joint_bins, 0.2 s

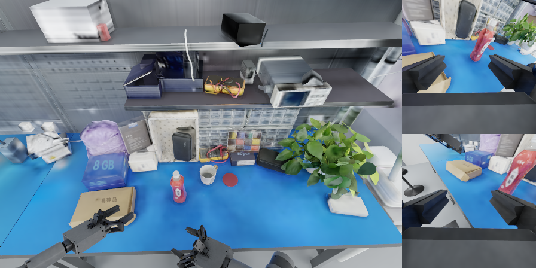R joints 92 -97 -124 -79 17 17 -17, 344 82 147, 48 74 -47, 84 -55 -1, 74. L joints 114 100 -95 -89 91 -26 -98, 445 310 174, 72 -55 -43, -46 -84 29, 74. Torso joints 117. Base. Camera 104 4 932, 72 0 -70, -1 -100 -1

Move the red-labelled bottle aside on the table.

128 128 128 128 128 128 128 255 128 128 128 128 128 128 128 255 128 136 127 128
